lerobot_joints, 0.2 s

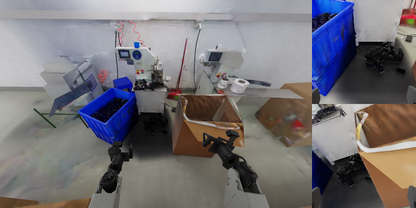R joints 25 6 -8 139 -19 -46 -6, 446 -255 246, 93 -1 -37, -13 -94 -30, 89. L joints -30 4 4 -125 4 25 0, 452 257 128, 94 1 -35, 1 -100 -1, 89. Torso joints -332. Base. Head 0 42. Camera 156 59 751, 74 -1 -67, 0 -100 1
{"right_j1.pos": 24.8, "right_j2.pos": 6.1, "right_j3.pos": -8.1, "right_j4.pos": 139.2, "right_j5.pos": -19.3, "right_j6.pos": -46.2, "right_j7.pos": -6.3, "right_grip.pos": 99, "left_j1.pos": -30.3, "left_j2.pos": 3.9, "left_j3.pos": 3.8, "left_j4.pos": -125.1, "left_j5.pos": 4.4, "left_j6.pos": 25.4, "left_j7.pos": 0.5, "left_grip.pos": 99, "t1.pos": -332.3, "forward.pos": 0.0, "left.pos": 0.0, "turn_left.pos": 0.0, "pan.pos": 0.0, "tilt.pos": 42.1}

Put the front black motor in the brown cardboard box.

{"right_j1.pos": 24.8, "right_j2.pos": 6.1, "right_j3.pos": -8.1, "right_j4.pos": 139.2, "right_j5.pos": -19.3, "right_j6.pos": -46.2, "right_j7.pos": -6.3, "right_grip.pos": 99, "left_j1.pos": -30.3, "left_j2.pos": 3.9, "left_j3.pos": 3.8, "left_j4.pos": -125.1, "left_j5.pos": 4.4, "left_j6.pos": 25.4, "left_j7.pos": 0.5, "left_grip.pos": 99, "t1.pos": -332.3, "forward.pos": 9.9, "left.pos": 1.9, "turn_left.pos": -0.1, "pan.pos": 0.0, "tilt.pos": 42.1}
